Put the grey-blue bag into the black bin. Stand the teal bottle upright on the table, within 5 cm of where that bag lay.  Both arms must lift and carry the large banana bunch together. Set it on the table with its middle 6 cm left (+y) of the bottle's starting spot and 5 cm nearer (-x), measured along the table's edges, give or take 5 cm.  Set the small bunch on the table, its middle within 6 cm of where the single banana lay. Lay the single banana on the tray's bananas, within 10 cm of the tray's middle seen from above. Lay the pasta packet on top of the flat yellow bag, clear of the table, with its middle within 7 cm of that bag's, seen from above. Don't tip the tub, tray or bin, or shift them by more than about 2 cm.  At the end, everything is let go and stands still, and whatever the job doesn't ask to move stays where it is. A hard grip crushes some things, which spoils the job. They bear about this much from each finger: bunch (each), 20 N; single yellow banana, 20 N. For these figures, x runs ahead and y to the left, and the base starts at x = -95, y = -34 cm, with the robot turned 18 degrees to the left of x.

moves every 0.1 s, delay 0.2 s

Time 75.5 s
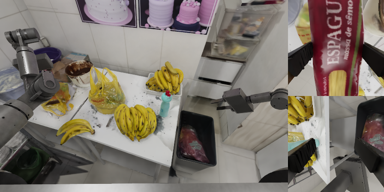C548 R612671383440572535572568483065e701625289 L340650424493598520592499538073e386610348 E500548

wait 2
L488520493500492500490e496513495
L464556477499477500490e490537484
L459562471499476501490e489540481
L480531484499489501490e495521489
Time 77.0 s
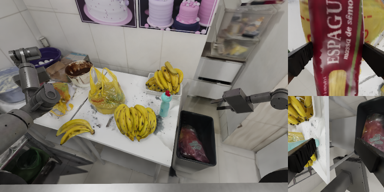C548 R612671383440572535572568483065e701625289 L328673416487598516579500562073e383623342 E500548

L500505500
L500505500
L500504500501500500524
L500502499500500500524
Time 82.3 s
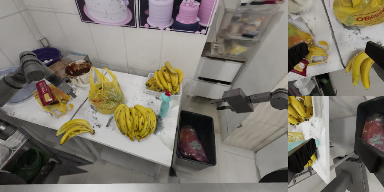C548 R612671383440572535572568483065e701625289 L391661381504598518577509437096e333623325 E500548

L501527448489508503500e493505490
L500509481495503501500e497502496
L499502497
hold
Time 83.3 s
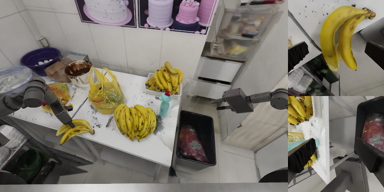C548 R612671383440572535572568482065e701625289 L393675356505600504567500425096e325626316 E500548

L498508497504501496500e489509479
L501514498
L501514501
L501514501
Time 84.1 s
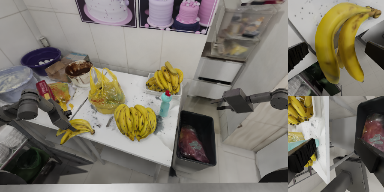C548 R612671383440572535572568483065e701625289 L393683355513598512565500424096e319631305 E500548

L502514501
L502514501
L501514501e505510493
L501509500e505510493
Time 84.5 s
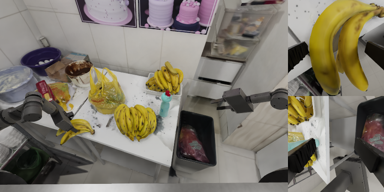C548 R612671383440572535572568483065e701625289 L394688356513598512565500424096e320634303 E500548

L502506499
L501506501
L500504500500500500495
L500501500500500500495
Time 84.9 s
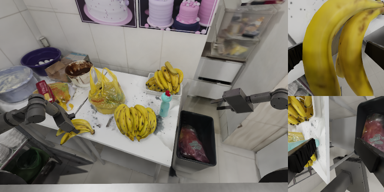C548 R612671383440572535572568483065e701625289 L394691356513598512565500424096e322636302 E500548

L500500500500500500494
L500500500500500500494
L500501500500500500494
L500501500500500500494
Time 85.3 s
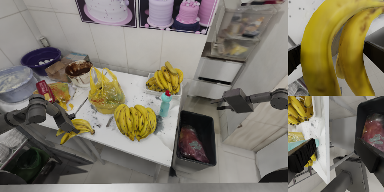C548 R612671383440572535572568483065e701625289 L394692356513598512565500424089e322636302 E500548

L500500500500500500494
L500500500500500500494
L500501500500500500494
L500501500500500500494
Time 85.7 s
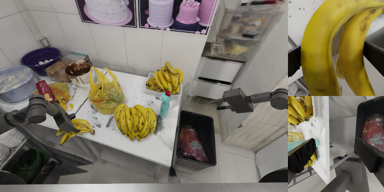C548 R612671383440572535572568483065e701625289 L394692356513598512565500424081e322636302 E500548

L500500500500500500494
L500500500500500500494
L500500500500500500495
L500500500500500500507
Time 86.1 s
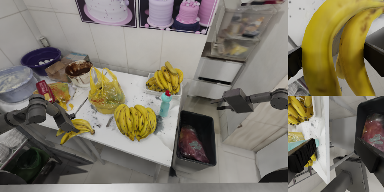C548 R612671383440572535572568483065e701625289 L394692356513598512565500424079e322636302 E500548

L500498500
L500496500
L503492499e506506500
L505489499e509507501
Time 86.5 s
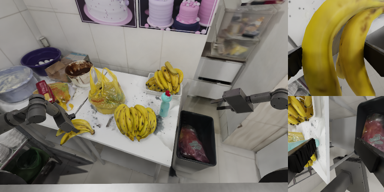C548 R612671383440572535572568483065e701625289 L394691356513598511565500424079e322636302 E500548

L507488498
L507488498
L507488499
L505491500
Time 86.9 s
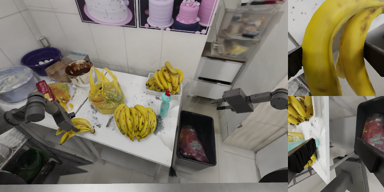C548 R612671383440572535572568483065e701625289 L396687355513599511565500424079e325638303 E500548

L505491499e509506502
L506489498e511508502
L507488498
L507487499
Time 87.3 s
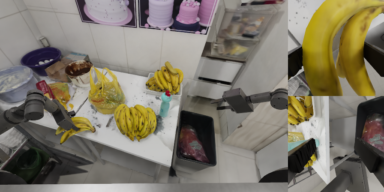C548 R612671383440572535572568483065e701625289 L399682354513599511565500424079e328639306 E500548

L507487499
L505491499
L502497500e506506499
Le505506497
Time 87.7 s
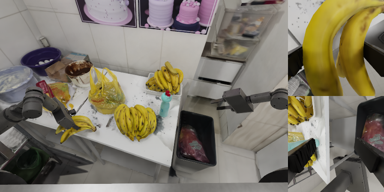C548 R612671383440572535572568483065e701625289 L401677354513599511565500424079e331639308 E500548

hold
hold
hold
hold
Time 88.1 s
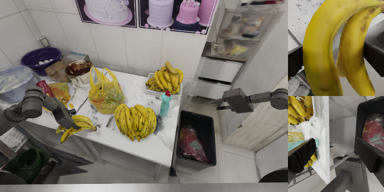C548 R612671383440572535572568483065e701625289 L401677354513598512565500424078e334640309 E500548

hold
L509498500499500499500e505500504
L532491499498500495500e518498517
L560480498496501492500e534494532
L581467494494502491500e551485546
L591454489493503492500e562474554
L591445482493504495500e568460556
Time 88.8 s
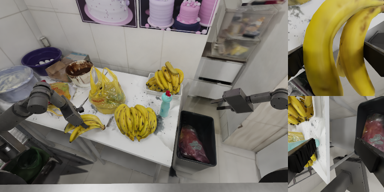C548 R612671383440572535572568483065e701625289 L425669352523597505564488424078e347635321 E500548

L584441475494504498500e569447553
L570441471496504502500e566438545
L554447470498503505500e561435534
L539456473500501507500e551440523
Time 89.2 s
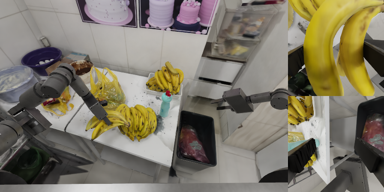C548 R612671383440572535572568483065e701625289 L457648343527596494560479423078e371620340 E500548

L525468479502500506500e538451514
L513482488502500504500e521470506
L504493496e508489502
L501499499
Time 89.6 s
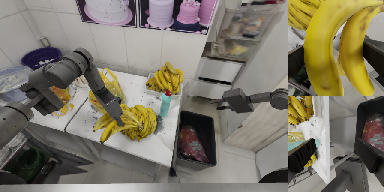C548 R612671383440572535572568483065e701625289 L472631332517598493561484422078e390597350 E500548

hold
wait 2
L505503500e503502499
L519512501498499500500e512505497
L536524501497498500500e524509493
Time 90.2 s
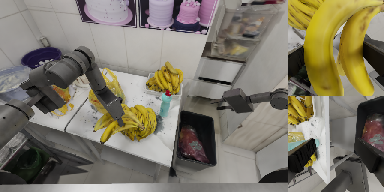C548 R612671383440572535572568483065e701625289 L473631332517598494561484422078e393596350 E500548

L549536501498498501500e535512488
L557546500499497502500e544514483
L560553500501497502500e548516478
L559558500504498502500e549517474
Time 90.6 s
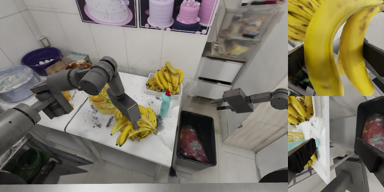C548 R612671383440572535572568483065e701625289 L494646334517598492564483426078e407600345 E500548

L556558500506499502500e548515470
L550554501508501502500e545513468
L542546501509502501500e539512469
L533536501509502501500e532509472
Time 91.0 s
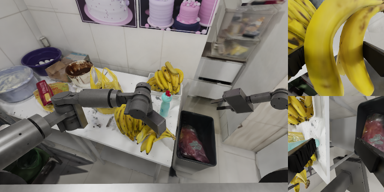C548 R612671383440572535571568483065e701625289 L518670335514599501566491425078e427606334 E500548

L524525501507501501500e524506478
L514514500504501500500e514503486
L505505499e505502495
hold
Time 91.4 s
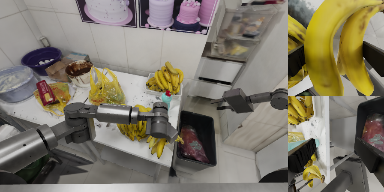C548 R612671383440572535571568483065e701625289 L529681336514598511565500424078e438609325 E500548

hold
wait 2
L500506500
L501512500
L500515500
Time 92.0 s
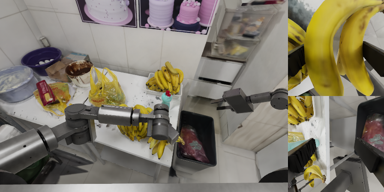C548 R612671383440572535571568483065e701625289 L529682336514598511564500424078e438610323 E500548

L500515500
L500514500
L500510500e502498499
L500507500e502496501
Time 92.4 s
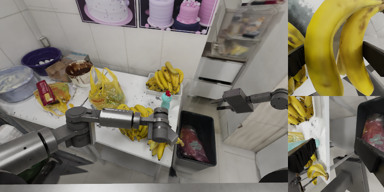C548 R612671383440572535571568483065e701625289 L529688336514598511565500424078e439612322 E500548

L500505501
L500505500
L500505500
L499503500500500501519
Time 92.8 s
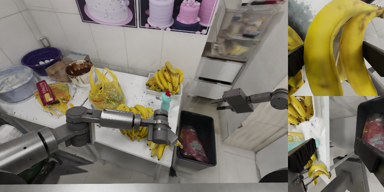C548 R612671383440572535571568483065e701625289 L529690336514598511564500424078e439611322 E500548

L499502500500500501519
L500501500500500500505
hold
hold
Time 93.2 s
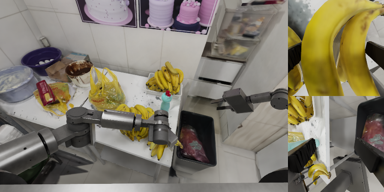C548 R612671383440572535571568483065e701625289 L529691336513599511564500423097e439611322 E500548

hold
L499494499
L499488498
L499487499
L498487499
L498486499e497489509
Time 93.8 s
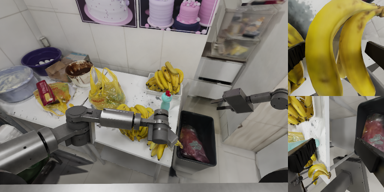C548 R612671383440572535571568483065e701625289 L529687335513599511564500424097e439610323 E500548

L499486499e498488509
L498486501
L498487499
L498487499
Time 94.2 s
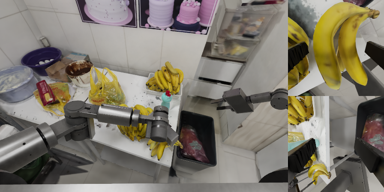C548 R612671383440572535571568483065e701625289 L528682335513599511564500424097e438606326 E500548

L498486499
L499492500
hold
hold
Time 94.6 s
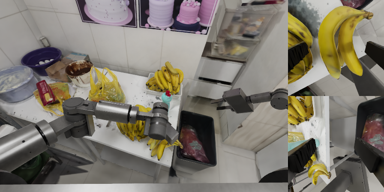C548 R612671383440572535571568483065e701625289 L527677334513599511564500424097e437604327 E500548

hold
L501500504501500499500e498501501
L502498517505498496500e492503505
L502496534509497492500e484505511
L502492546512496489500e476507514
